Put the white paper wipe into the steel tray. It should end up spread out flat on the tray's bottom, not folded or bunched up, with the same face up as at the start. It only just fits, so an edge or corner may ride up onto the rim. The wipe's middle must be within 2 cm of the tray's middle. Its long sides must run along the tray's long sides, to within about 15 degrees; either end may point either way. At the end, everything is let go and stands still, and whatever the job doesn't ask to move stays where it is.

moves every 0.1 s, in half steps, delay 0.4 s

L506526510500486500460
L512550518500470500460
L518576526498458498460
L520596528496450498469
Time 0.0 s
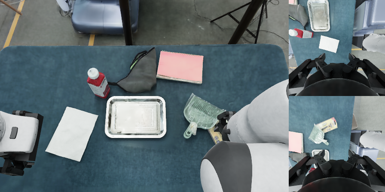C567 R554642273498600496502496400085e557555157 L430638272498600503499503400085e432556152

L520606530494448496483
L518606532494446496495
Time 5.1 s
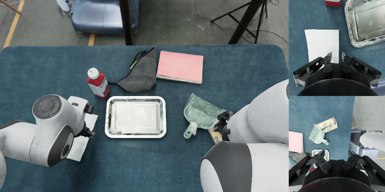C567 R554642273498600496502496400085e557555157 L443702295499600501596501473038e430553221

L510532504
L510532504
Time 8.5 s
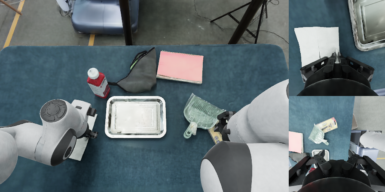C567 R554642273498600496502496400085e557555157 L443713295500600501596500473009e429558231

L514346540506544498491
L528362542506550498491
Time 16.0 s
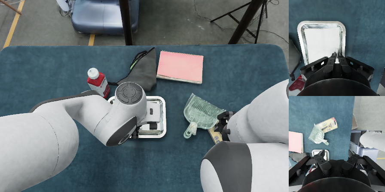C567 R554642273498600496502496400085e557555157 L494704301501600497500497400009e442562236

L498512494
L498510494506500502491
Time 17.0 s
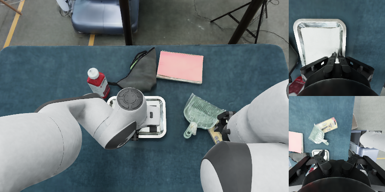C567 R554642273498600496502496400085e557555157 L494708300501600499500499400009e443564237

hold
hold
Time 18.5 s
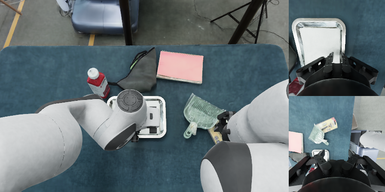C567 R554642273498600496502496400085e557555157 L493708300500600500500500400026e443564237

hold
hold
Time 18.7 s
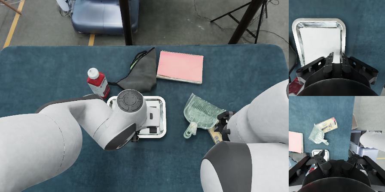C567 R554642273498600496502496400085e557555157 L494708300501600500500500400026e443564237

L498452498500500500540
L498406498500500500540
L498362496498500500540
L498334492498502500540
L498372488498502500534
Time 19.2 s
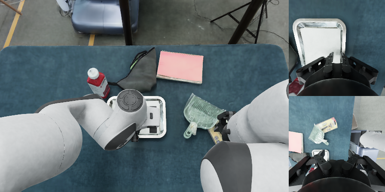C567 R554642273498600496502496400085e557555157 L494708300501600500500500400027e443563237

L498422484498502500523
L500472480496502498512
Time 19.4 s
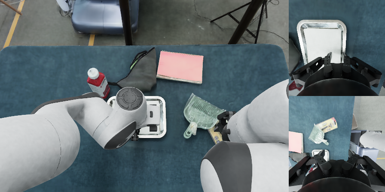C567 R554642273498600496502496400085e557555157 L494703301501600500501500400045e442561234

L502506476494502496500
L502518476492502496500
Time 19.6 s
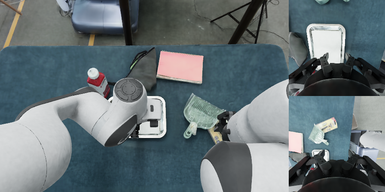C567 R554642273498600496502496400085e557555157 L494692302500600501501501400068e441557227

L504516480492502494500
L506510486494502496500
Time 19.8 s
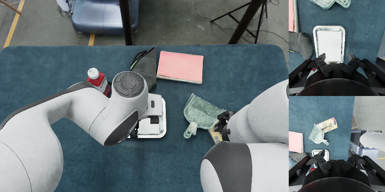C567 R554642273498600496502496400085e557555157 L493683303499600503501503400085e441554221

L506504494
L506502500
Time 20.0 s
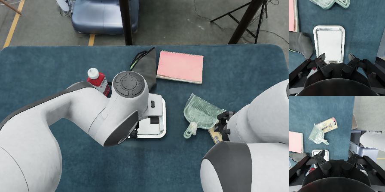C567 R554642273498600496502496400085e557555157 L493683302498600503501503400085e441554220

L506500502
L504500502
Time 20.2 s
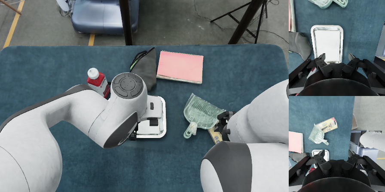C567 R554642273498600496502496400085e557555157 L493684300499600501501501400085e441554220

L504500504
L502500504
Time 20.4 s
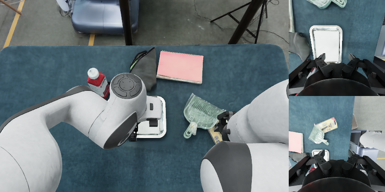C567 R554642273498600496502496400085e557555157 L493685300500600500500500400085e441554220

L502500504
L502500504
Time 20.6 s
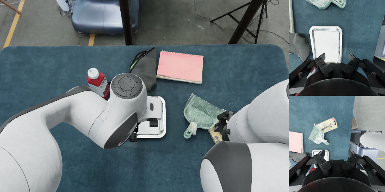C567 R554642273498600496502496400085e557555157 L493685299500600500500500400085e441554220

L502500504
L502500504
L502500504
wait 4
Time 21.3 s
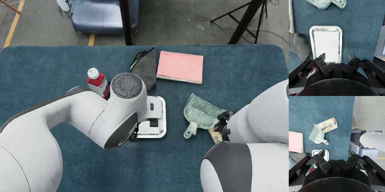C567 R554642273498600496502496400085e557555157 L493685300500600500500500400085e441554220

hold
hold
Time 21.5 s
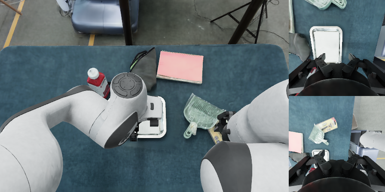C567 R554642273498600496502496400085e557555157 L494685300500600500500500400085e441554220

hold
hold
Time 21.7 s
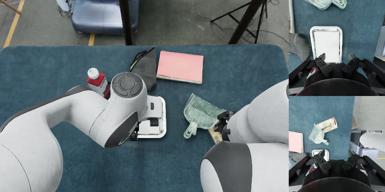C567 R554642273498600496502496400085e557555157 L494685300500600500500500400085e441554221

hold
hold
